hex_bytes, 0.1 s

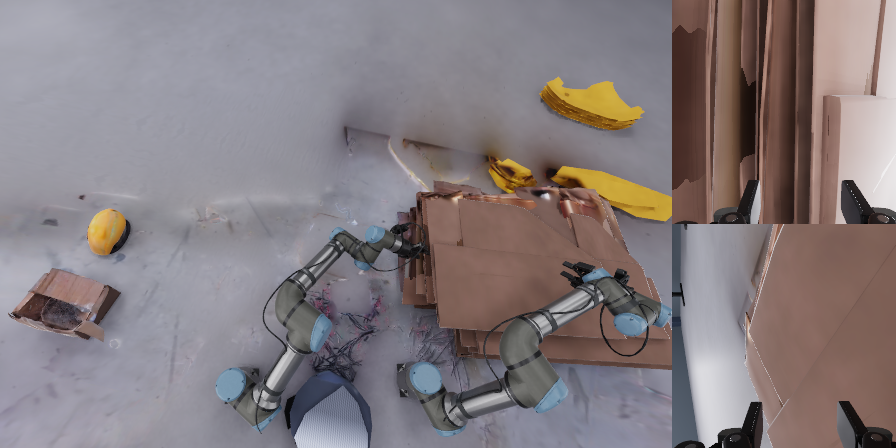R 955 1212 456, -48 50 72, 28 87 -42, 52. L 441 1373 577, 82 57 -3, 57 -82 -1, 56. Camera 1620, 3 88 47, 100 -3 0

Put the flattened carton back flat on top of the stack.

80080080080080080067B7FC7ED7B88008008005D4
